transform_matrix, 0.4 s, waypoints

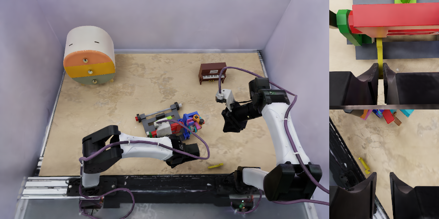R 197 -235 183, 13 58 -80, 87 -46 -20, 22. L 156 14 56, 65 24 -73, 33 -94 -1, 8. Camera -162 13 966, 49 -1 -87, -1 -100 0
right matrix: 0.485 0.865 0.126 0.197 0.670 -0.460 0.582 -0.235 0.562 -0.198 -0.803 0.183; gripper: 0.022
left matrix: 0.688 0.333 0.645 0.156 0.235 -0.943 0.237 0.014 0.687 -0.011 -0.726 0.056; gripper: 0.008

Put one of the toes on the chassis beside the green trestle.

right matrix: 0.484 0.865 0.129 0.196 0.669 -0.461 0.582 -0.235 0.564 -0.196 -0.803 0.183; gripper: 0.021
left matrix: 0.687 0.328 0.648 0.157 0.232 -0.945 0.232 0.014 0.689 -0.009 -0.725 0.059; gripper: 0.000
